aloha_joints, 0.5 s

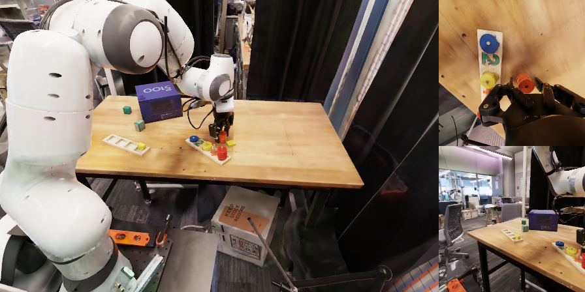R joints -22 24 2 -113 -3 136 98, 576 -211 18, 0 0 -100, 90 -44 0, 55. Camera -203 -360 603, 77 16 -62, 20 -98 0
[-0.383, 0.410, 0.035, -1.969, -0.047, 2.374, 1.702, 0.66]

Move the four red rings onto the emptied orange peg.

[-0.383, 0.403, 0.035, -1.970, -0.046, 2.368, 1.701, 0.68]
